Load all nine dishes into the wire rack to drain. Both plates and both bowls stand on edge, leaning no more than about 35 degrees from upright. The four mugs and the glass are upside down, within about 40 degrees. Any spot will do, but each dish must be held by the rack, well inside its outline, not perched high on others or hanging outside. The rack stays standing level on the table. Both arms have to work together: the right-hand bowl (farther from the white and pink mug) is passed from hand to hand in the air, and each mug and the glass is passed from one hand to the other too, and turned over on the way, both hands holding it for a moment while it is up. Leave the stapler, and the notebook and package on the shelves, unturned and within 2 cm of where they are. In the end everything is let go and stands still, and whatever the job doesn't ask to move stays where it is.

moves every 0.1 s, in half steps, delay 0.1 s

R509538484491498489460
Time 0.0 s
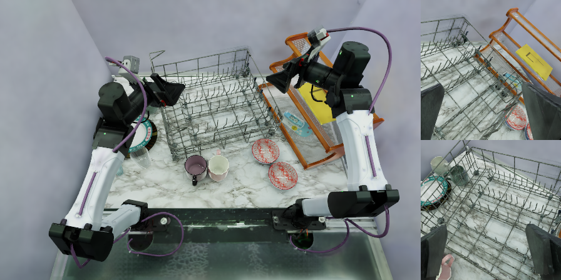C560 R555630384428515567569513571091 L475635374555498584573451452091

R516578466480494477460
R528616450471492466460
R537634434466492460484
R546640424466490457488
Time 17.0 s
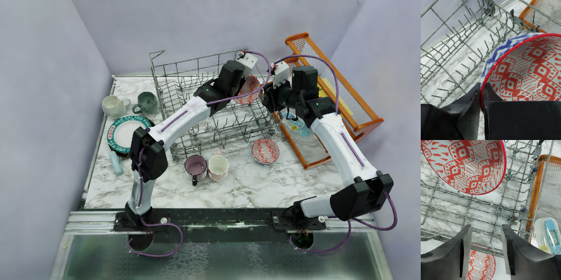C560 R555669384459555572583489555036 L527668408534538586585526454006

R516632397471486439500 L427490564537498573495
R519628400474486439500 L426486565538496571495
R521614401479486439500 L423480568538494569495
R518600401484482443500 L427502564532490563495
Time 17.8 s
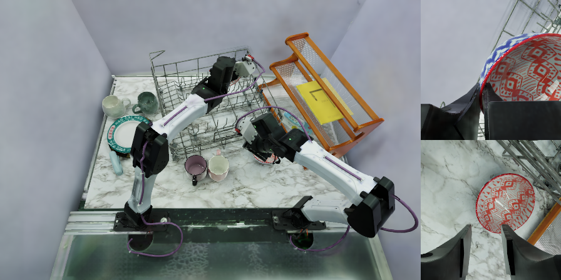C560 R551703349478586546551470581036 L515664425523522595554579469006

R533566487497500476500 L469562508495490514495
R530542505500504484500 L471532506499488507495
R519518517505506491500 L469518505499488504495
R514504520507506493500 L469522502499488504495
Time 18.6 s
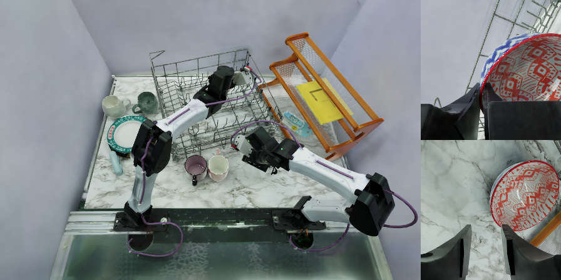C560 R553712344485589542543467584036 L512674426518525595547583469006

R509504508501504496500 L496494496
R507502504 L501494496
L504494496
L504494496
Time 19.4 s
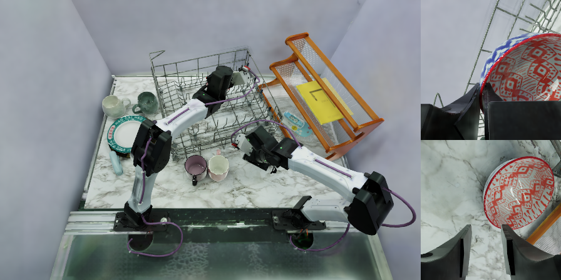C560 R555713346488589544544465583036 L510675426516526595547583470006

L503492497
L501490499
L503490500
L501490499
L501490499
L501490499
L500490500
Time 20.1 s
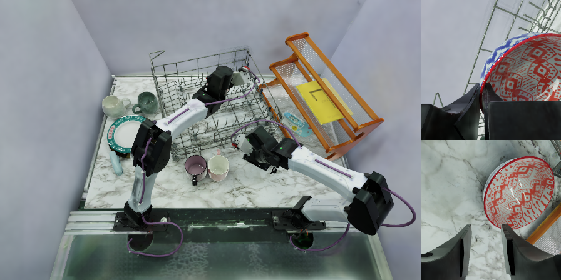C560 R555713346488589544544465583036 L510675426515526595547583470006

L500494500
hold
hold
hold
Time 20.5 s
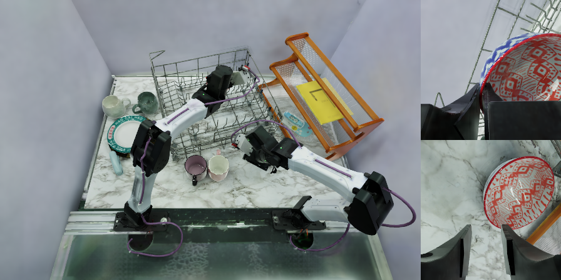C560 R555713346488589544544465583036 L510674426516526595547583470006

R495510506501500501500 L504508504501496501495
R491518513503500503500 L509518508504492504495
R494532519 L510532506504492504495
R494540524 L507546507507494504495
R496544526504498504500 L510564504506496502495
R496546526504498504500 L508588499503496505495
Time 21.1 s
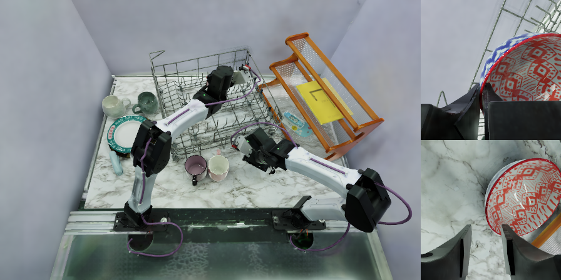C560 R556719347490590543544466583036 L510673426514522597548584474006

R496540526506498505500 L508604494498496509495
R496536526506498505500 L509604490498498509495
R494524522506498505500 L510612498495498506495
R491514519504498504500 L506616505492498503495
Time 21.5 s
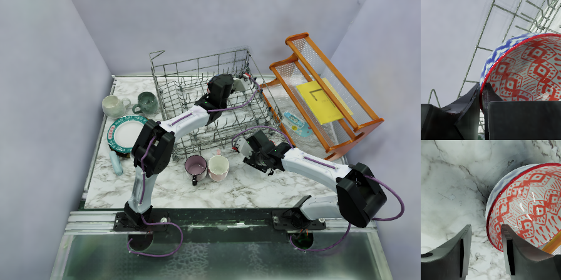C560 R558727348490590542545466583036 L511680424514521597548584475006

R490506515504498504500 L504614511487498502495
R492504512 L501612511486498501495
R495502509 L502596507489498501495
R496500507 L502592507486500501495
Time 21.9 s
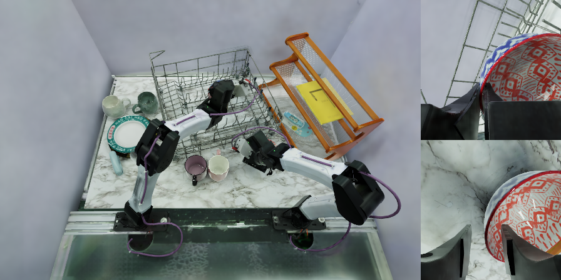C560 R557729350489590543544466583036 L512688424514523596547584473006

R495498506 L501590508486500501495
R495498506 L499590510483498501495
R493498505 L495592512482498503495
R493498505 L492588512482498503495
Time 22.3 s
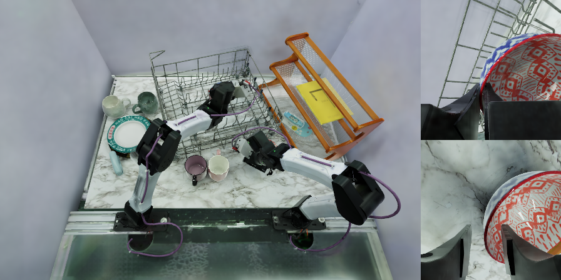C560 R557729350489590543544466583036 L512691424514525596548583472006

R495498503 L492584515482498503495
R496498502 L494578516482498503495
L494572516485498502495
L495566514486498501495
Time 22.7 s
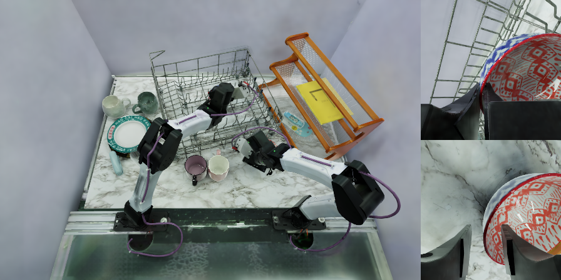C560 R557729350489589544545465583036 L512696425514529595548582468006

L495558512487498502495
L496554510490498502495
L496552510490498502495
L495554509492498503495
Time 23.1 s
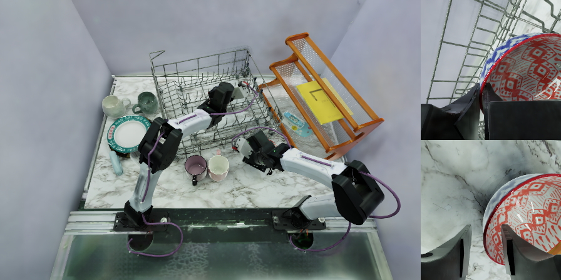C560 R557729350488589544545465583036 L512697425515530594549581466006

L495550509492498503495
L493534505495498503495
L497512500
hold
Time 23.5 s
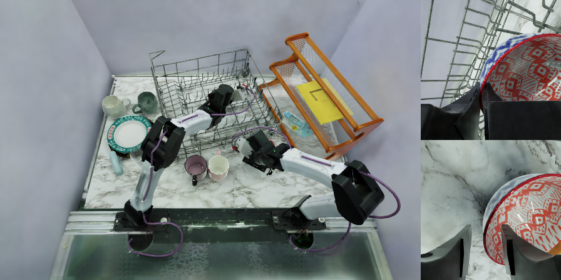C560 R557729350488589544545465583036 L511704427513534593548580464006

L503496497
L503496497
L503496497
L504496498
L504496498
L503496497
L501496499
hold
L500496500
L500496500
L500496500
hold
L499496501
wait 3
R500498500500500500464 L500496500500500500515
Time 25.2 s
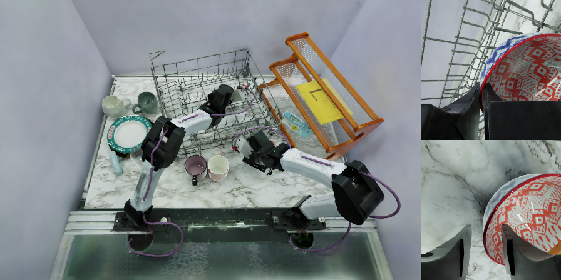C560 R557729350488589544545465583036 L511704427513535593548580464006

R500498500500500500464 L500496500500500500515
R511476475496504496477 L498492475499498501513
R524454449491508492500 L498488448493496505500
R522414439496516499500 L497466428490496505500
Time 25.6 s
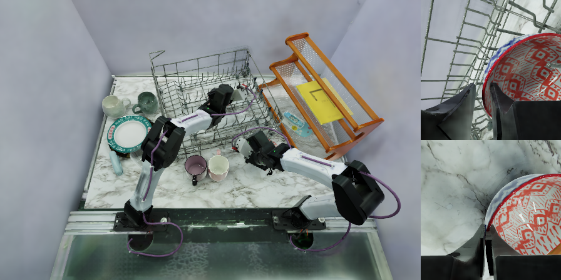C560 R557729349489590542544467583004 L511703426513533593548580465019

R512376447503522508500 L500450412485498505500
R503348476518538524497 L469432424479494497516
R502340494523548534497 L433426440473490492516
R509352511525558538497 L392440465467482486512
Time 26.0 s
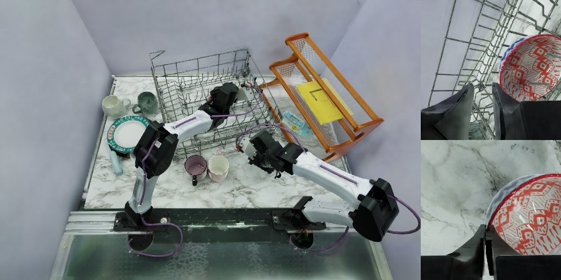C560 R557712341485589544552470580004 L513688416515533593551579464029

R509362524522560541497 L362450487462478482500
R505372542522562541497 L346466499460474478500
R502374555522562544497 L344484495456476477500
R497374572525562547497 L351494488455478476500
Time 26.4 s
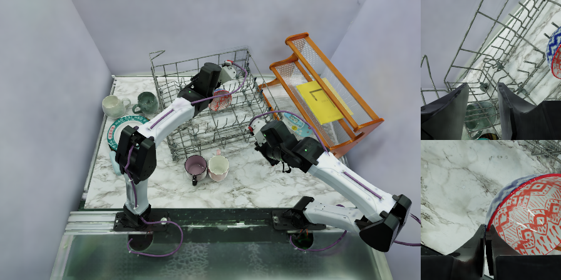C560 R556693343480581556575476561004 L493672417507538592564569467035

R490376587527562551497 L357498483454480473500
R483386600527562554497 L359498482457480470500
R478392612529562555497 L358500479457480467500
R475396625530560559497 L357508480460480464500
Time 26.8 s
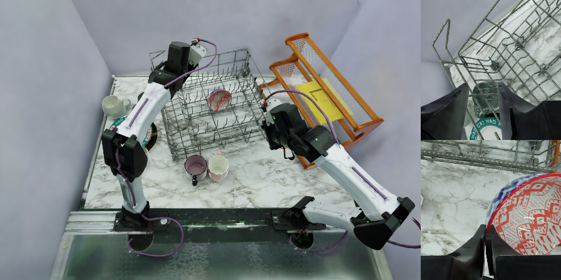C560 R555679353481572567592490537004 L468663420500548588578555470035

R471394635532560560497 L357516483461478463500
R472402643532558563497 L365560498458478466500
R471408648534558565497 L372602512454478467500
R472418649534558565497 L399662523447482469500
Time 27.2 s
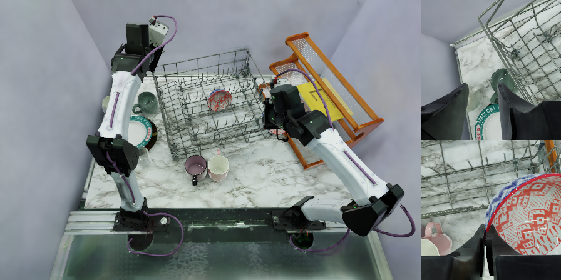C560 R552672369485564575599510511004 L442653422495551586590540481035

R474420650535558566497 L422696527443484471500
R475420654537556567497 L446708527446486473500
R480418656538556569497 L458700529452488476500
R484418657540556570497 L466684523461490481500
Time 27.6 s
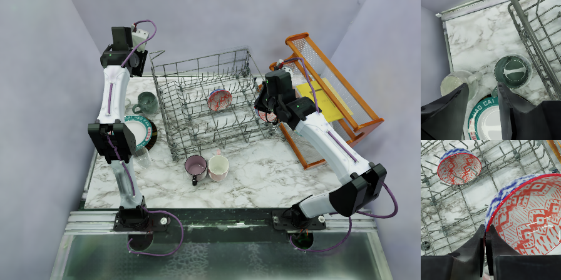C560 R547670388490557581593534488004 L427674428492567574595527485035

R485418655541556571497 L467668519466492484500
R487422654541556571497 L478644504472494486500
R489424651543554573497 L487630494475496489500
R492428648544554571497 L496606486478498489500
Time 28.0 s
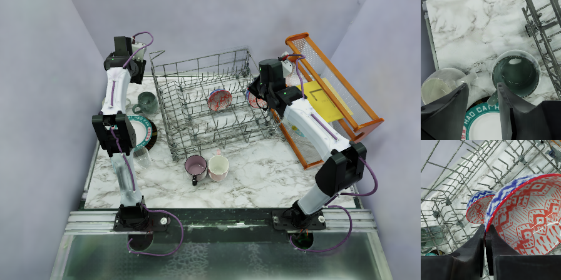C560 R544671407497550587576557470004 L421693432492575566597521487035

R495432645544552571497 L502584486480500490500
R497444633545546564497 L502568486484500491500
R499456622542542558497 L502564486484500491500
R505474588535534545497 L500564484483500493500
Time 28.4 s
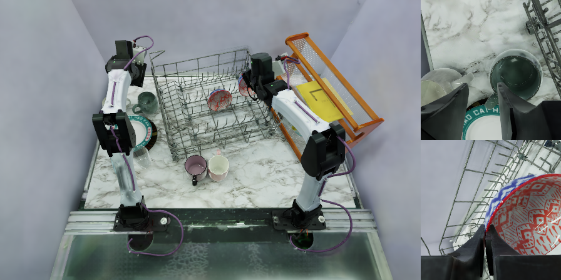C560 R541674425504543590552576461004 L421697432493576565597520487035

R508484563530526532497 L500562482481500491500
R511464542527518524497 L500560482483500493500
R514452529525514517497 L500550482484500494500
R514456523521512513497 L503532484488500495500
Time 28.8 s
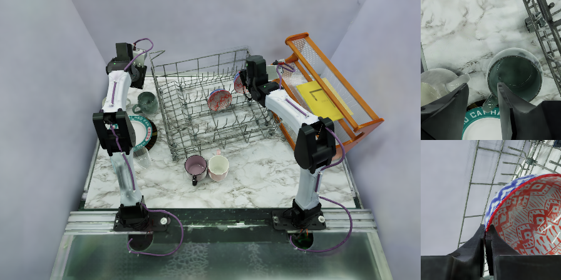C560 R540678432508539592540583461004 L421702432495578562598517487035

R517462520519512509497 L504506493
R515464519517510507497 L503494497
R514466518517510507497 L501492499
R512470516515508508497 L499490501
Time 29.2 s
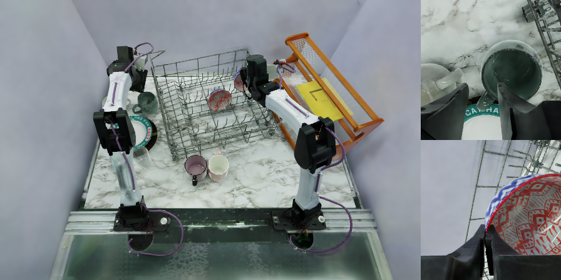C560 R540677434509536593537585463004 L421706430496581558598515486035

R509478511510506506497 L500490503
R503486505507504504497 L500490503
R500494503 L500490503
L500490503
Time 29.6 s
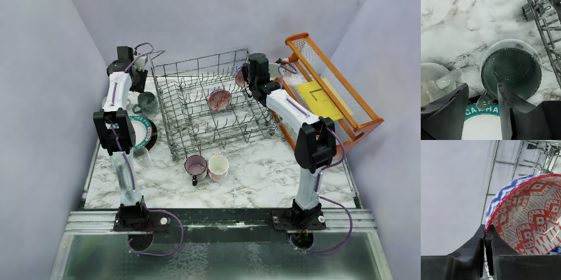C560 R542673436512531594533588467004 L421706430496581558598515486035

R496504499 L500490503
R494506498 L500490503
R496506499 L499490504
R496506499 L500490503
R496504499 L500490503
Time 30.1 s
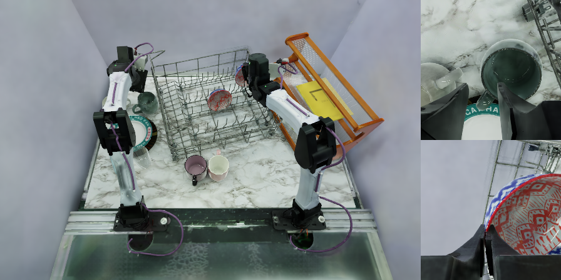C560 R542673436512531594533589467004 L421706430496581558598515486035

R496504499 L499492501
R497504497 L499492501
R499504499 L499492501
R499504499 L499494501
L500496500
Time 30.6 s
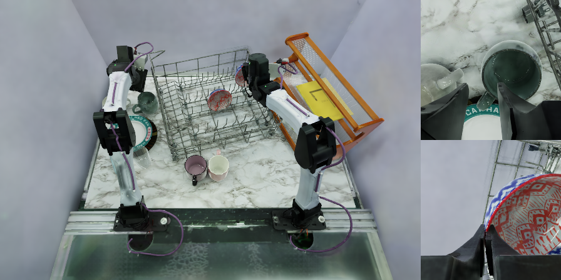C560 R542673436512531594533589467004 L421705430496581559598515486035

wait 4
R496512499500502503497 L496504504503498503500
R496522499503504505497 L493512507504498501500
R497534497506504505497 L489530509504496501500
R497538497509504505497 L488548505
R497530497513504506497 L485560502
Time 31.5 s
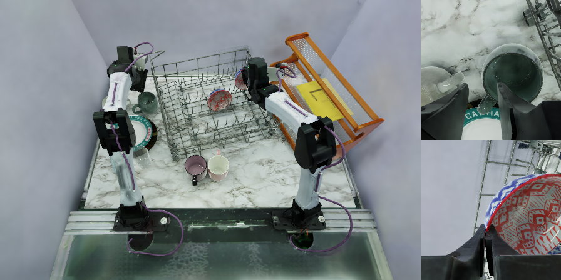C560 R542679435512533594533588465004 L421707431496580560598515486035

R497520500515504508497 L482560503
R500516494516504506497 L480554504
R502516489516504506497 L483550504503496503500
R500530494509502505497 L486538504
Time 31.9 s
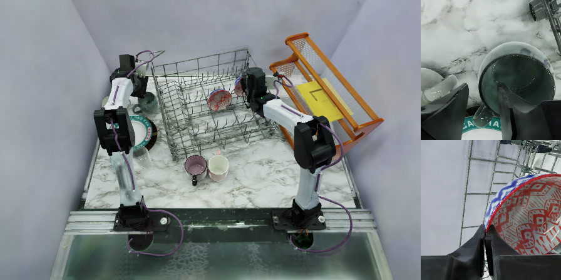C560 R543689433513532594532588465004 L420717430496581558598515487035

R497532503504502504497 L489526504
R495528509 L490526502
R495534512501502501497 L490528496
R496524507 L491524495
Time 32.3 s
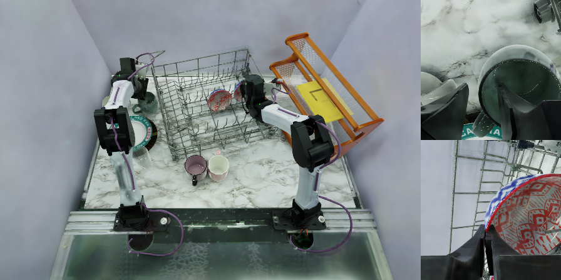C560 R543696432513533594532588465004 L419719431495580560598515487035

R496514510499502501497 L491522495
R496504510499502501497 L491518495
R495502512497502500497 L491516495
R497508513496502499497 L491516495
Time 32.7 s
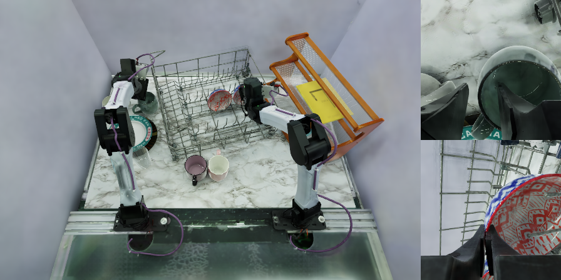C560 R543701432513535593533587463004 L419720431495580560598515488035

R497512513493502499497 L491516495
R498510509494502498497 L493514493
R498512509491502498497 L494510495
R499516510490502496497 L497506497
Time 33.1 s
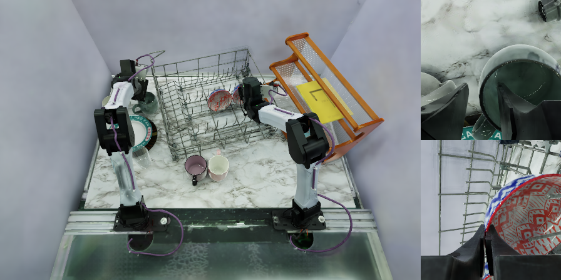C560 R542702434513535593532587462004 L418721430494580559598516488035

R498518511490502496497
R499516507490502496497
R500514503491500498497
R501512501493500496497
